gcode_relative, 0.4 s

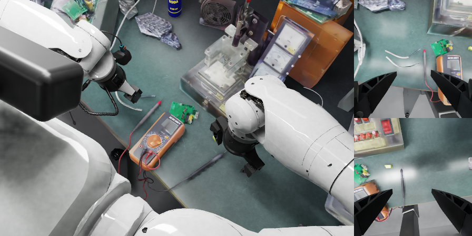R 306 -176 133, -2 2 -100, -43 -90 -1, 89. L 339 173 131, 30 -3 -95, -13 -99 -1, 89. Camera -3 -201 860, 41 24 -88, 50 -86 0

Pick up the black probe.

T1 G91 G1 X-0.6 Y0.9 Z1.2 A0.0 B0.0 C0.0 S89.7
T2 G91 G1 X-1.7 Y1.3 Z-1.1 A0.1 B0.2 C-0.1 S89.6
